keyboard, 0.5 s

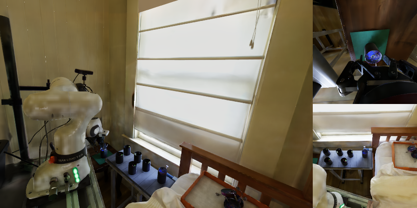R -463 744 1107, 15 98 16, -71 0 70, 77. Camera 556, 2 22 97, 100 -7 0

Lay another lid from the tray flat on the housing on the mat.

> f1 w1 z8
